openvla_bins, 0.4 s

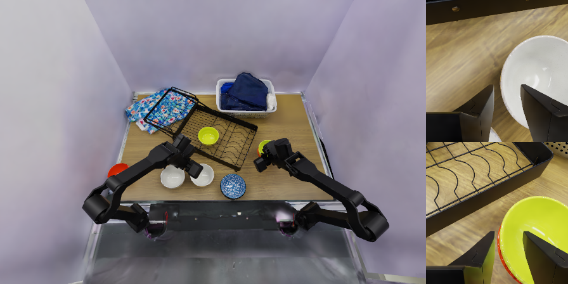R 254 53 936, -28 -20 94, 85 -50 15, 24. L -106 111 914, 35 28 90, 78 44 -44, 23. Camera 957, 1 -50 -87

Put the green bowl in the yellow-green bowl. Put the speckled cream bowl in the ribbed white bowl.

123 135 155 127 129 127 71 132 140 154 127 130 129 72
